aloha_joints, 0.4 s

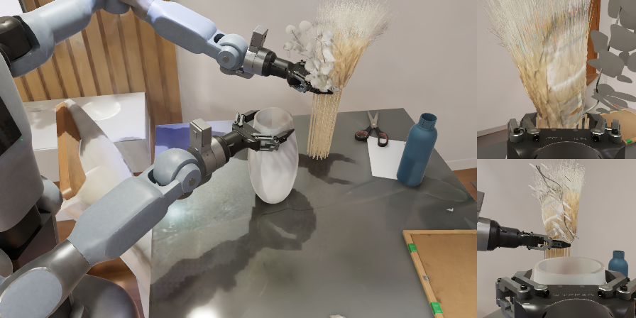R joints -12 87 -33 79 42 -8 10, 608 307 237, 62 78 1, 78 -62 0, 103. L joints 137 19 -85 -78 -99 -13 6, 728 467 254, 97 -17 -16, -17 -99 0, 74. Camera 710 -535 816, -18 75 -64, 97 22 -2
[2.384, 0.330, -1.478, -1.359, -1.720, -0.234, 0.102, 0.71, -0.216, 1.516, -0.577, 1.379, 0.729, -0.137, 0.173, 1.00]

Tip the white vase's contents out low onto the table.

[2.421, 0.345, -1.471, -1.342, -1.728, -0.266, 0.108, 0.71, -0.200, 1.506, -0.601, 1.379, 0.756, -0.125, 0.189, 1.00]
